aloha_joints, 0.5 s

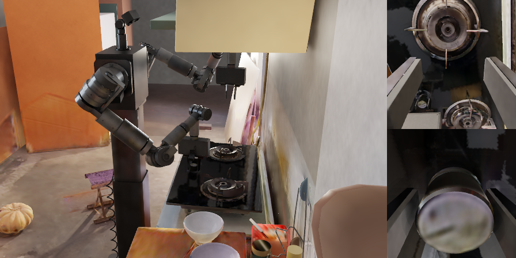R joints 137 -100 -131 -77 26 118 150, 341 -47 121, 0 0 -100, -98 18 1, 43. L joints -153 -93 134 -90 -53 131 -145, 510 211 422, 0 0 -100, 98 -21 0, 41. Camera 517 -1776 960, -10 93 -34, 99 10 0
[-2.672, -1.626, 2.339, -1.564, -0.918, 2.287, -2.522, 0.51, 2.384, -1.744, -2.292, -1.352, 0.461, 2.051, 2.614, 0.54]

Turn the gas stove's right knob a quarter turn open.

[-2.663, -1.628, 2.342, -1.574, -0.917, 2.285, -2.527, 0.50, 2.381, -1.746, -2.292, -1.352, 0.460, 2.051, 2.614, 0.41]
